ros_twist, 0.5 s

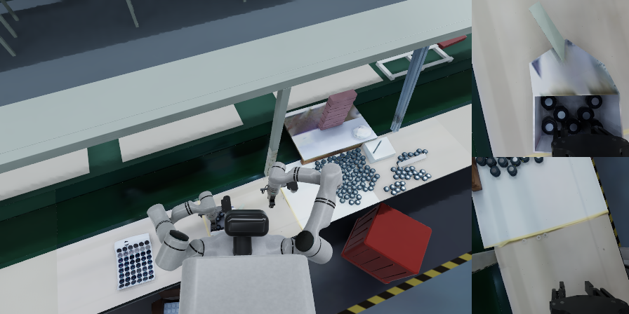R 296 -144 137, 0 1 -100, -100 -9 0, 42. L 222 147 27, 0 0 -100, -99 -13 0, 36. Camera -190 3 1409, 51 2 -86, -1 -100 -2

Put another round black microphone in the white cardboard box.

right_twist: {linear: {x: 0.000, y: 0.000, z: 0.000}, angular: {x: 0.00, y: 0.00, z: 0.00}}
right_gripper: {position: 0.043}
left_twist: {linear: {x: 0.004, y: -0.012, z: 0.088}, angular: {x: 0.00, y: 0.01, z: -0.01}}
left_gripper: {position: 0.043}
